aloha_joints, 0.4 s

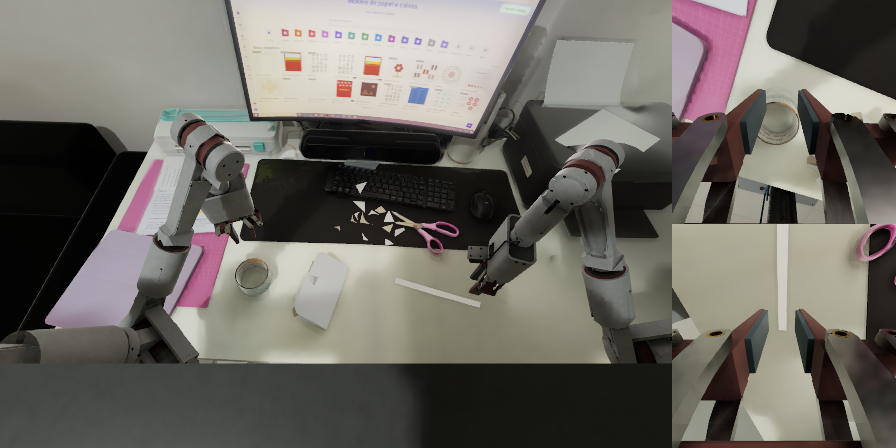R joints 127 -68 -110 -115 45 138 -32, 365 -294 103, 0 0 -100, 96 -30 0, 24. L joints -107 -101 133 -119 1 137 -61, 468 198 124, 8 3 -100, 32 -95 0, 29. Torso joints 528. Base. Head 0 58. Camera 117 -1 729, 53 0 -85, 0 -100 0
[-1.875, -1.771, 2.319, -2.071, 0.024, 2.388, -1.073, 0.37, 2.217, -1.194, -1.915, -2.012, 0.789, 2.407, -0.559, 0.31, 0.528, 0.000, 0.000, 0.000, 0.000, 1.013]

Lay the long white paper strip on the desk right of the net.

[-1.879, -1.757, 2.330, -2.071, 0.000, 2.388, -1.099, 0.39, 2.217, -1.195, -1.915, -2.012, 0.790, 2.408, -0.558, 0.32, 0.528, 0.000, 0.000, 0.000, 0.000, 1.012]
